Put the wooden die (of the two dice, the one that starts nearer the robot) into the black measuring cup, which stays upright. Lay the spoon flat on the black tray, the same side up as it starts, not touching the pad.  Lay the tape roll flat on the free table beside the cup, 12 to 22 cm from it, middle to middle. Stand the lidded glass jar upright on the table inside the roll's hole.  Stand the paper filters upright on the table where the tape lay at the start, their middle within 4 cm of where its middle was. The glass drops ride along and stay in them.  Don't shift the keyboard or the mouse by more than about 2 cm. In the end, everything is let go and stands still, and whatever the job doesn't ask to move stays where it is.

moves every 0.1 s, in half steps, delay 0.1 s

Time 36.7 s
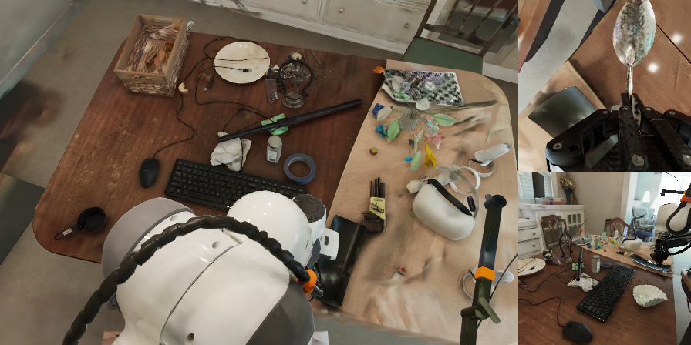C564 R528751301501599489443509582009e490589260

R572504512500462503491
R580506513500460503491
R586506515502454501491
R571506514500462503491
R577506516502458501491
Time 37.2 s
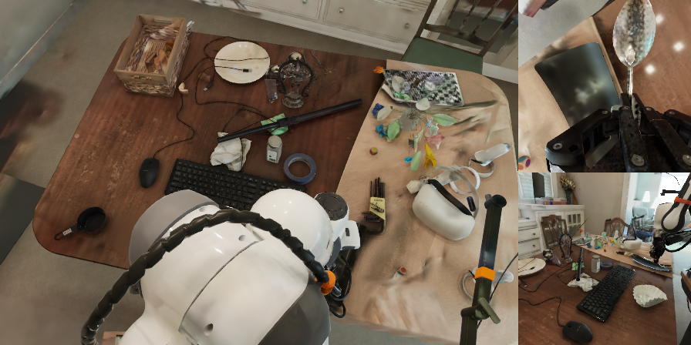C564 R541750303503600491427508567009e494591262

R585506519502454501491
R570506518500462503491
R567526516500464503491
R561548516502466504491
R544562512502474504491
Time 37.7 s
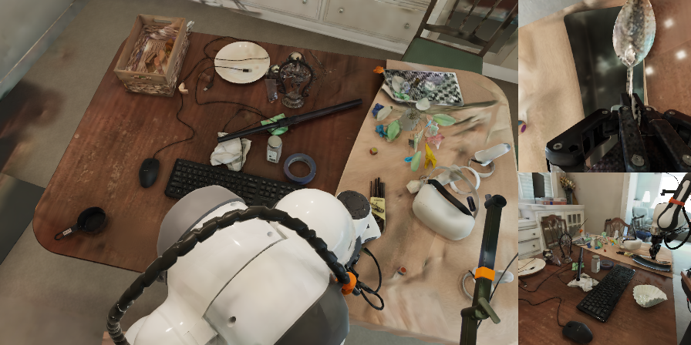C564 R554752306505600493412507548009e501595265

R531570512503484503491
R520564511503490500491
R514556511503492500491
R511536512503494500491
R511520512503494500491
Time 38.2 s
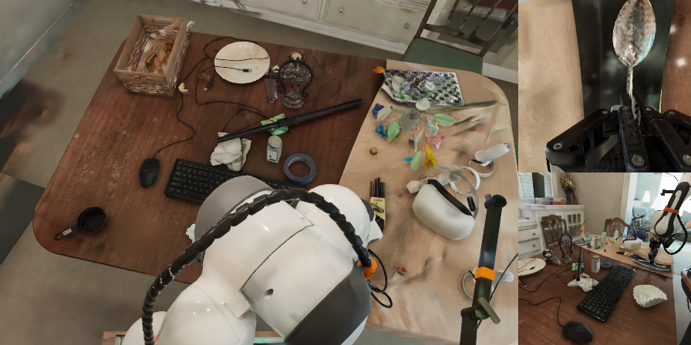C564 R557762306504600493410506543009e507600270

R511508512504496498491
R510504510504496498491
R509506508503496500527
R508506506503496500527
R508506506503496500525
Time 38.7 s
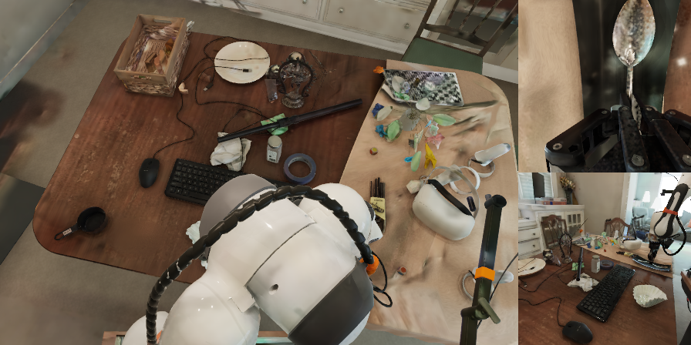C564 R557762306504600493410507542020e509602271

R505506504503496500516
R504504501502498501506
hold
hold
hold
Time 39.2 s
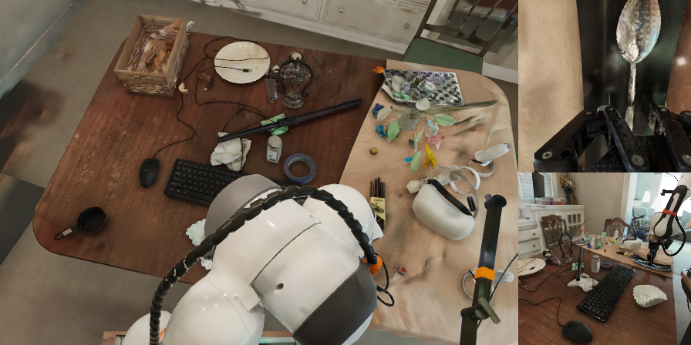C564 R558763307504600494409506541036e509602271

hold
R497498500
R497498500
hold
R497472500
R496446502
R493424502500502500514
R492410501500502500514
R488426496499502502511
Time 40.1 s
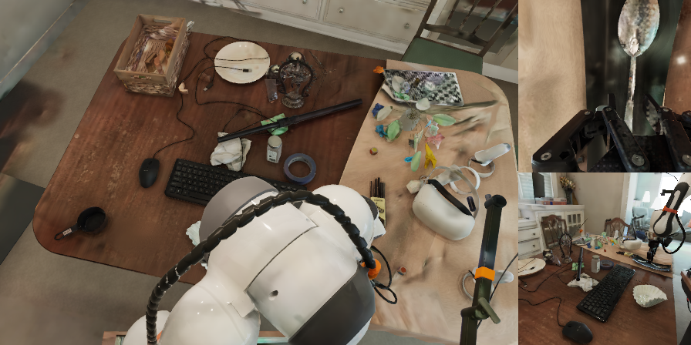C564 R560757309505600495409507541049e508600269

R483450489
R481472485
R483486483
R484492485
R486490489
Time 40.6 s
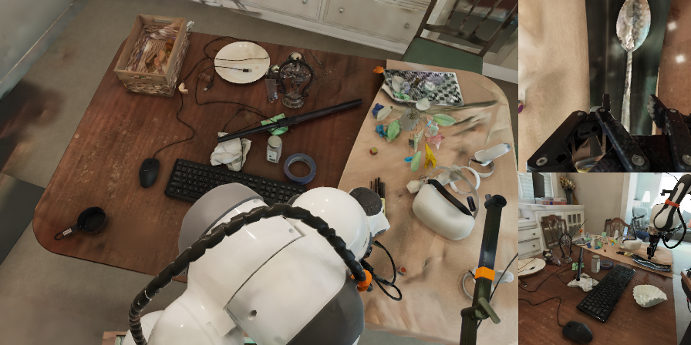C564 R559752308504600494409506541050e504596265

R492490494
R496492499
R500494500
hold
hold
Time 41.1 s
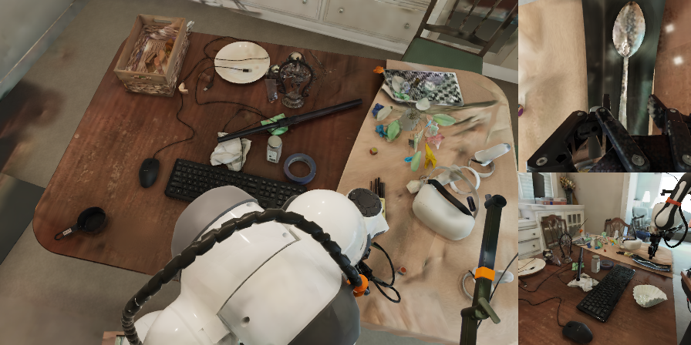C564 R557750308504600494409506541050e502595264

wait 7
R503504513500498500500e504504508
R510502544500494500500e508512519
R520500593501488498500e514524540
R526500652501482498500e520540565
R521504703502476501500e521558589
R506508741500474503500e520574609
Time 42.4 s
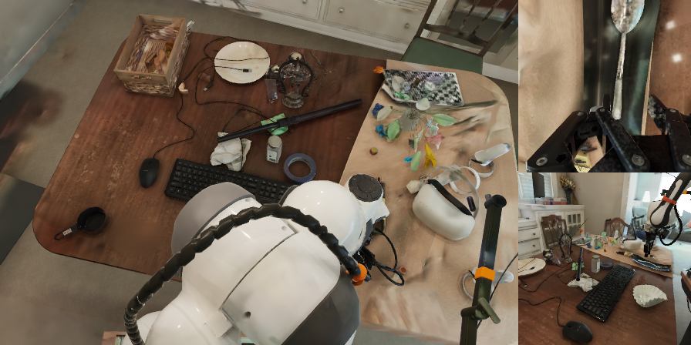C564 R559748319505600496407506536050e502597267

R487514762502470504500e517588619
R467516764502470504500e512596622
R452520747502472507500e505598617
R445520718502474507500e500596605
R452520677501480506500e496586587
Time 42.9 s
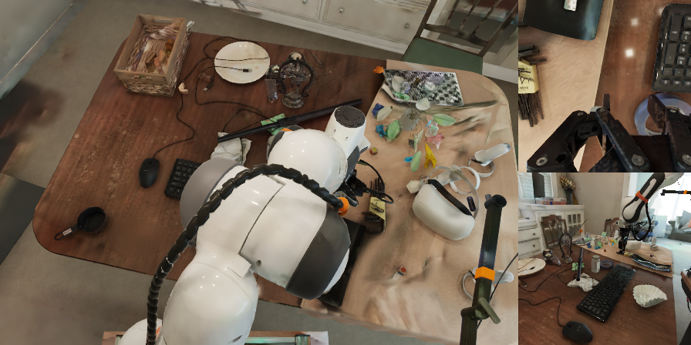C564 R551745364502600499402502518050e503607283

R469520624500486503500e498568566
R491520575500492500500e500550544
R505518538
R511516519
R510512513
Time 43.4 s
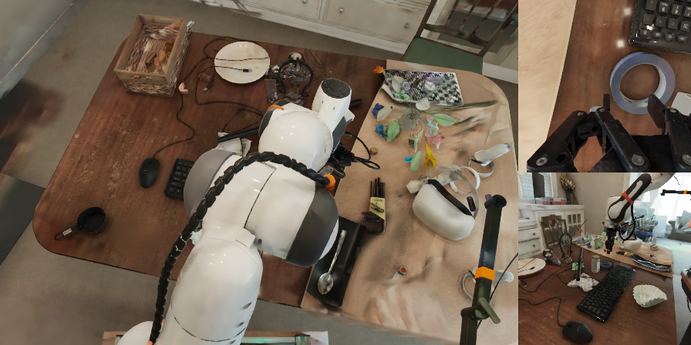C564 R545747382499600501401499510050e502615292

R510510510
R508510509
R507510508
R503510505
R501506506
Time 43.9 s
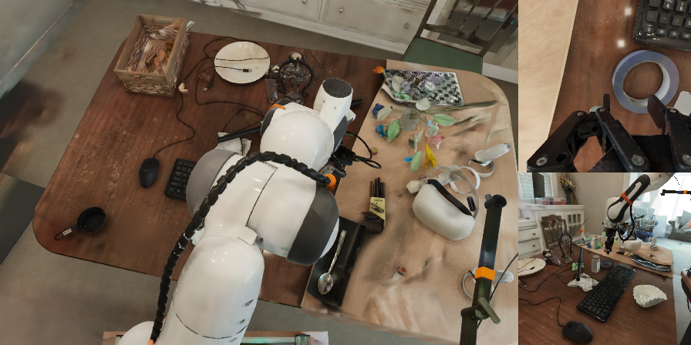C564 R546748383500600500401500510050e502617293

R499502504
hold
hold
R500498497
R501498496
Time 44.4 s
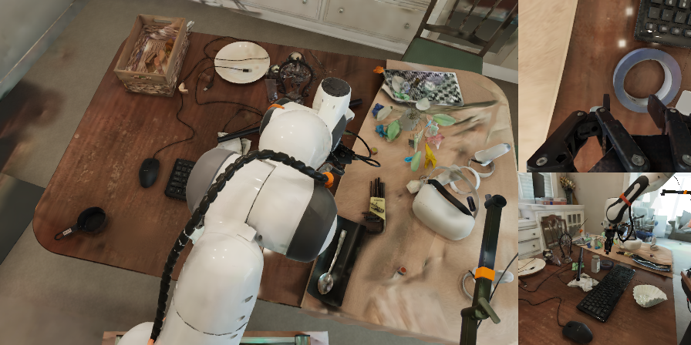C564 R546748384500600500400500510050e502618294

R500498497
R498498496
R497498497
R497498497
R497498497
R500528497
R503558497
R504564498
R507584503
R512592510
R514576514
R515564517
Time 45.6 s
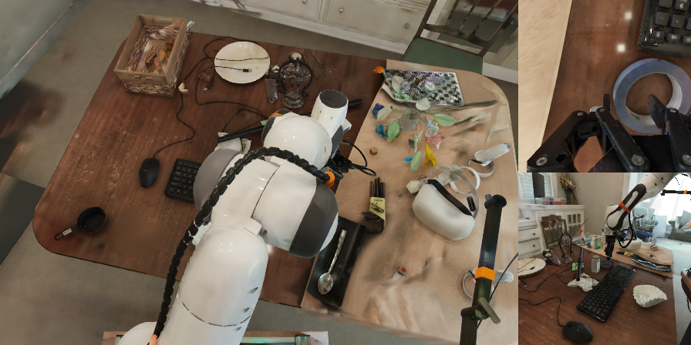C564 R545760381499600498401499510050e504623297

R513550518
R512532520
R512520520
R512512517504500498460
R510508516504500498460
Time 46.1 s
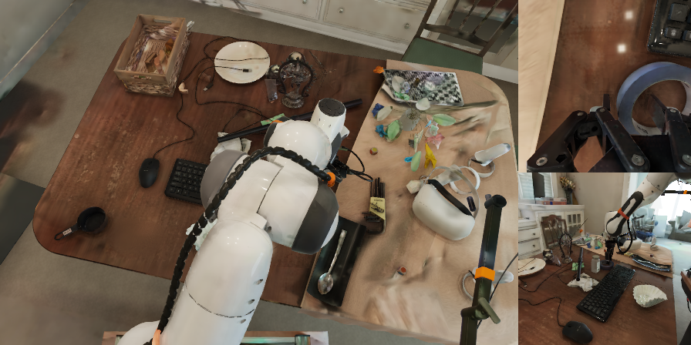C564 R546767382499600498401499510048e505628299

R509508515504500498460
R508508512504500498464
R507508511504500498474
R505508507503500500483
R505506504501500498483
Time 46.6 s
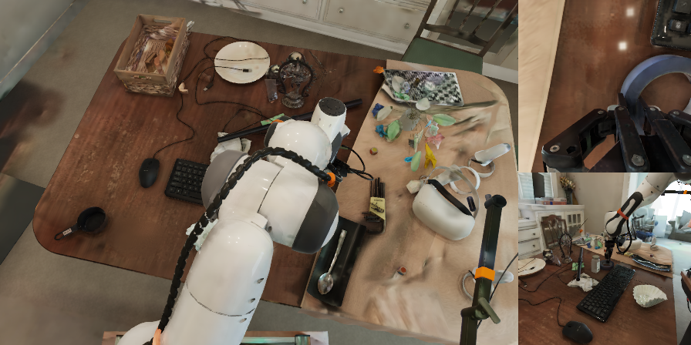C564 R546767383499600499401500510017e505629300

R505506504501500498483
R503506503
R503506503
R503506503
R502506501
R503486503
R502464504
R502430504
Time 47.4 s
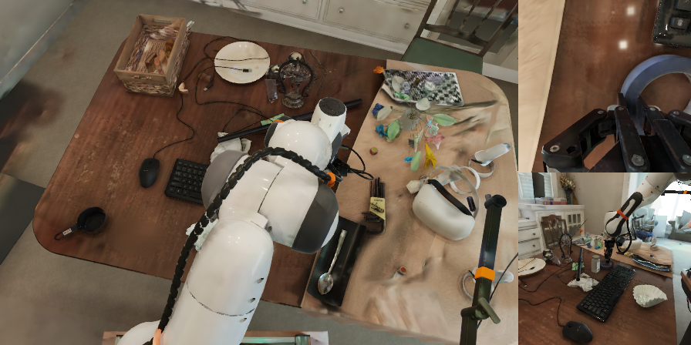C564 R547767384500600500401500510016e505628299

R500398500
R495364493
R490340484
R488328477495500503490
R483328471495500503490
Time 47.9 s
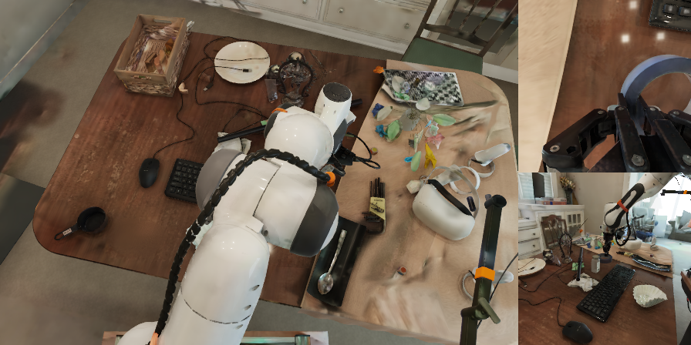C564 R549752388501600502401501510016e504623297

R480350464495500503490
R477374461493500505490
R477416458493500505490
R477448461493500505490
R477470461493500505490
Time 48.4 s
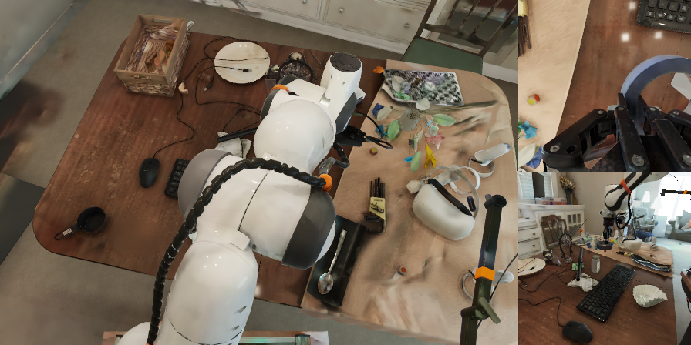C564 R550730389502600502401502510016e500613291

R479478462493500505490
R479478465493500505490
R480476468496500505490
R483474473
R487476482
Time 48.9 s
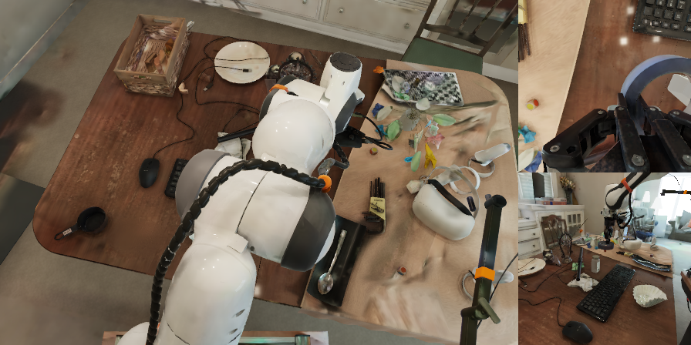C564 R548730386501600500401501510016e500611289

R492484488
R497494495
R500502500
R500506503
R502506507
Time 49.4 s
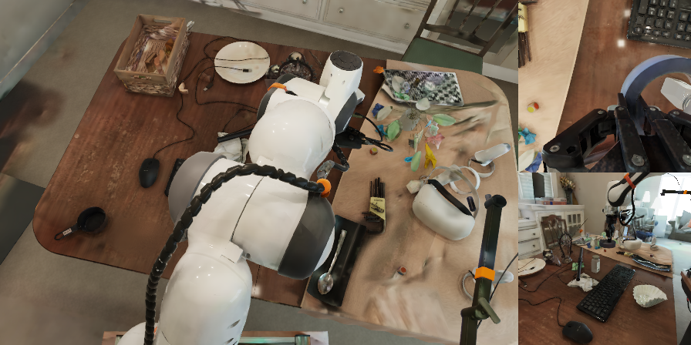C564 R547727383500600500401500511016e499608287

R504504508
R504504508
R504504508
R504504508
R504504508
R504504508
R484508513500498500490e495506509
R427520523500490500490e476500511
R343536532500480497490e446492516
R246552528500468497490e409482517
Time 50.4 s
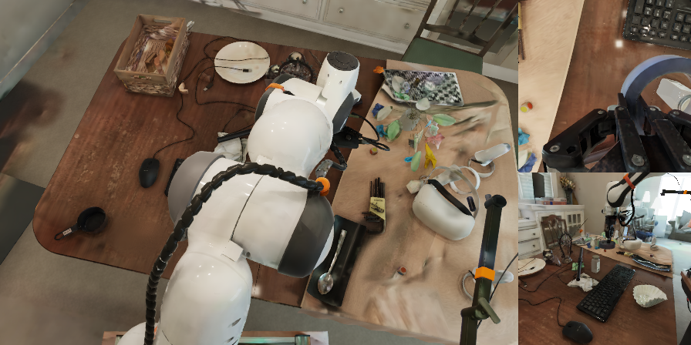C564 R539729386499600500400499506016e496608288

R285544514498476496490e420482510
R240548485499472494490e400472499
R205546445501466493490e386460482
R280530438501474493490e412460475
R242532399501468493490e398454461
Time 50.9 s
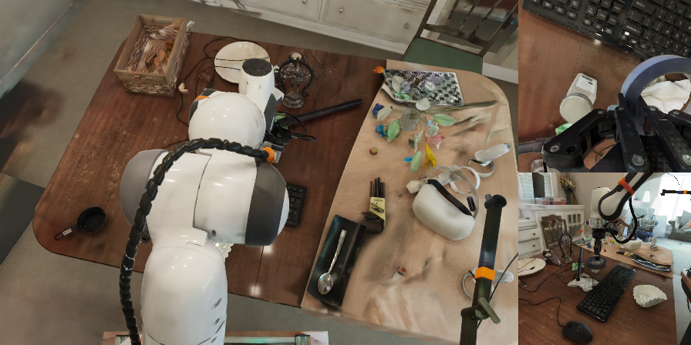C564 R491741389497600499401497485016e482608292

R228532360502460491490e392450446
R302518379502470491490e418456449
R291520344503466493490e414454438
R308516324505464494490e420454430
R320516306504464495490e425454424
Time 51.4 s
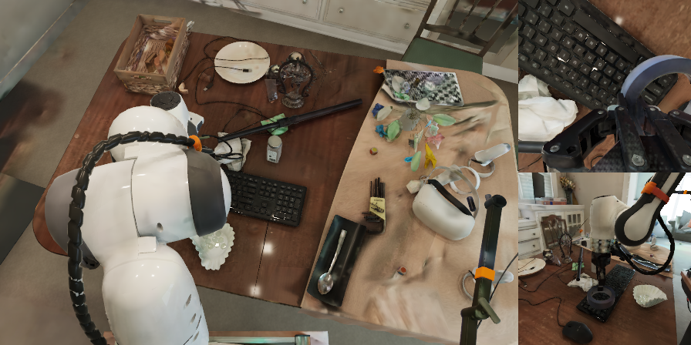C564 R442749370498600498407497462016e464604288

R351512312504468495490e437458426
R408500356504478495490e459464436
R467490414504488495490e485470452
R506482461505496497490
R523480488505500497490
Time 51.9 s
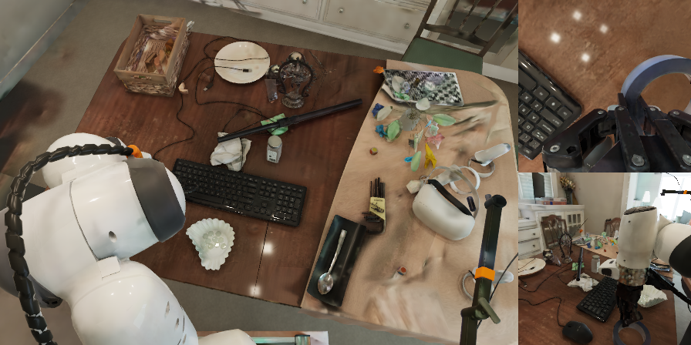C564 R416754343498600498416497446016e453600280

R522482495505500497490
R519484492504500495490
R516486490
R512488489
R506490492
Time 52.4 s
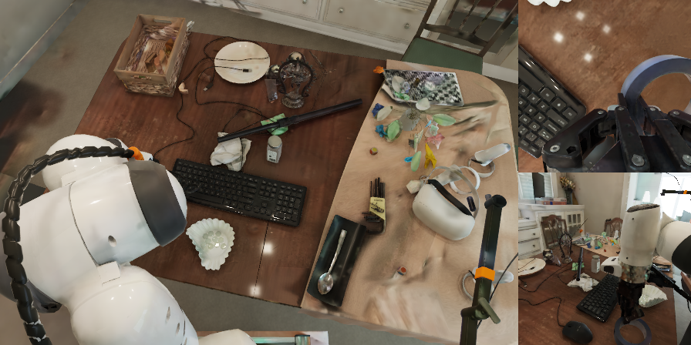C564 R418753342500600499416499446016e453599279

R501494496
hold
hold
R497504500
R497504500
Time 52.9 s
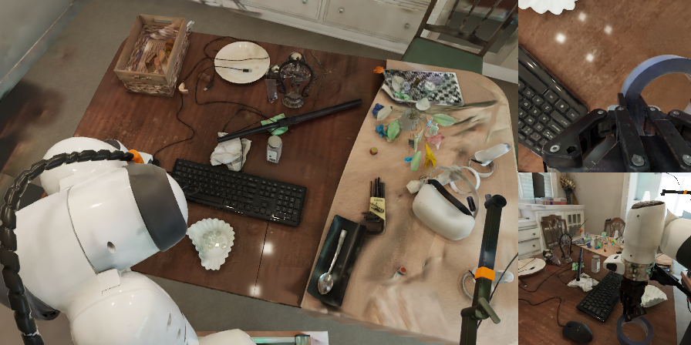C564 R419751341500600500416500446016e454597277

R499504502
R499504502
R499504502
R499504502
R499504502
R499504502
R499528502
R499554502
R499574502
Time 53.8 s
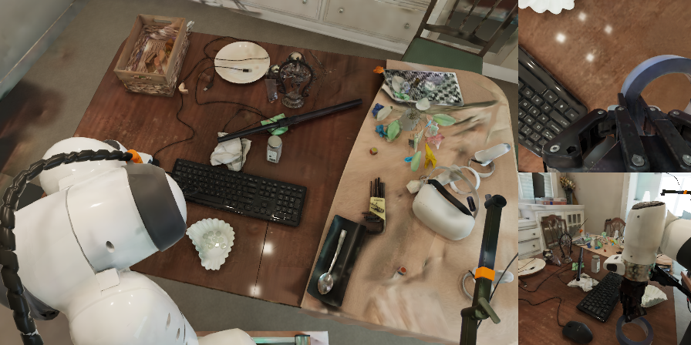C564 R419752341500600500416500446016e453598278

R499586502
R496574505
R494558511
R493542515
R493532515
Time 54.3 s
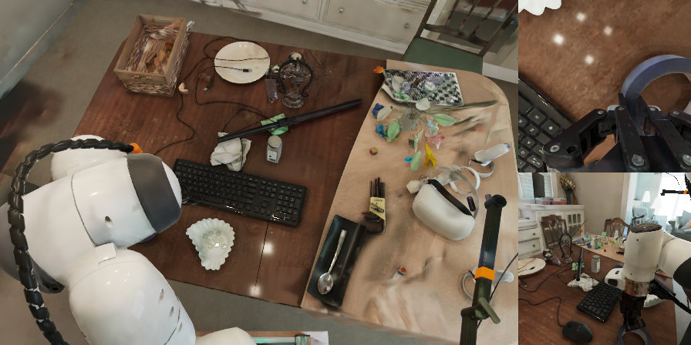C564 R419764340500600500416500446016e450604285

R494522513
R496514512
R494508511
R494508511
R495508509500500500533
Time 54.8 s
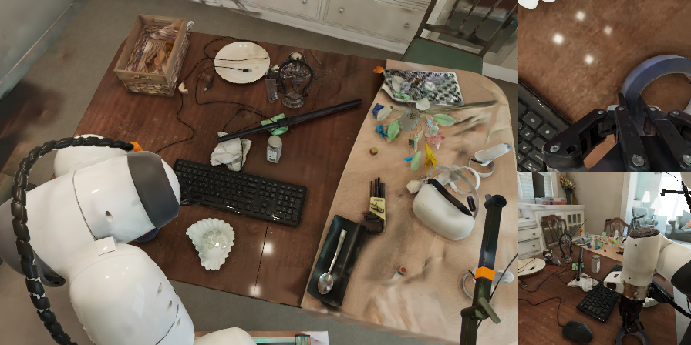C564 R419767340500600500416500446016e449607287

R497508507500500500533
R498508506500500500533
R500506503500500500523
R500502500500500500514
hold
